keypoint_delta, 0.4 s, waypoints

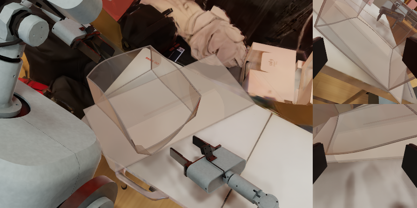R 90 958 398, -62 41 67, 79 28 55, 88. L -185 916 732, 77 25 -59, -39 -55 -74, 88. Camera 1024, 0 87 50, 100 0 0

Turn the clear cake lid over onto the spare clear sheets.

R494512506499496501498478511 L510506491521543543483462461
